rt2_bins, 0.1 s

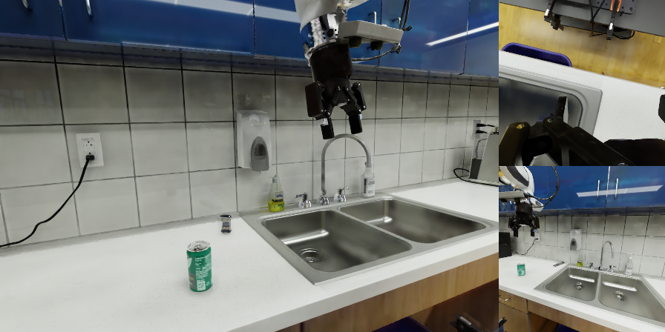R 341 74 348, -16 -11 -98, -22 97 -8, 87. Camera -40 431 367, 92 -37 -14, -38 -92 -3

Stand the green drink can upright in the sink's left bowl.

0 139 145 119 131 123 128 0
